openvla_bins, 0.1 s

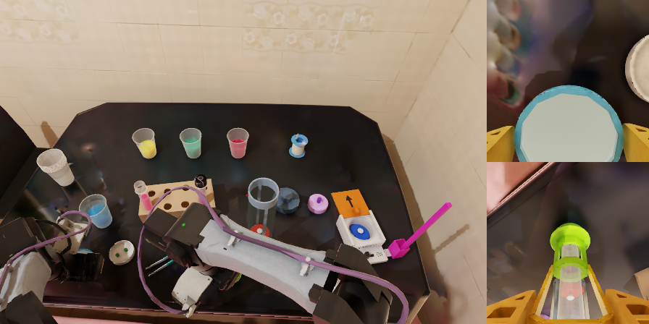R -52 230 672, 14 47 87, -82 -44 37, 44. L -404 248 762, -6 25 97, 99 12 3, 71. Camera 788, 0 -64 -77

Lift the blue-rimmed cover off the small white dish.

128 128 128 128 128 128 0 128 128 128 128 128 128 178
